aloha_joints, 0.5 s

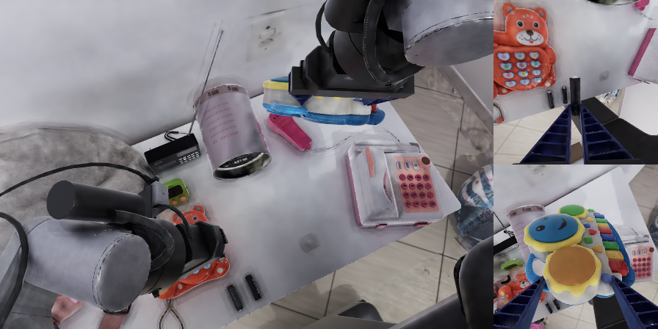R joints -132 -41 67 -72 -107 108 3, 386 -33 300, 28 -8 -96, -42 -90 -5, 88. L joints 82 115 103 -119 132 74 53, 278 211 153, 1 -42 -91, 1 -91 42, 13. Camera 186 199 746, 33 -15 -93, -42 -91 0
[1.425, 2.012, 1.797, -2.077, 2.301, 1.297, 0.925, 0.13, -2.300, -0.720, 1.175, -1.258, -1.863, 1.893, 0.049, 0.85]

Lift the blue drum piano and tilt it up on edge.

[1.425, 2.012, 1.797, -2.077, 2.301, 1.297, 0.925, 0.00, -2.247, -0.773, 1.128, -1.270, -1.997, 1.830, 0.360, 0.45]
